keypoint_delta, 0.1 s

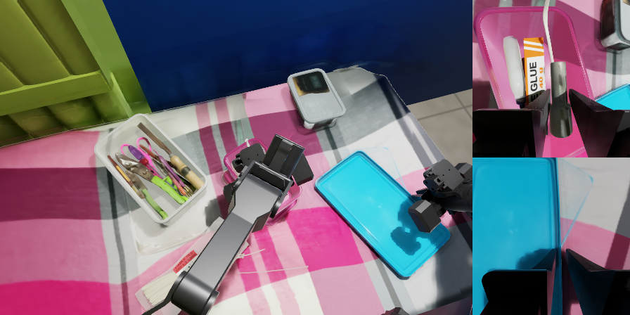R 439 733 232, -26 90 34, 80 1 61, 14. L 78 694 262, 16 86 48, 89 -33 31, 20. Camera 771, 0 91 41, 100 0 0

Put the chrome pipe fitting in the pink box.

R500500500496500497504500503 L500500500482506494518493506
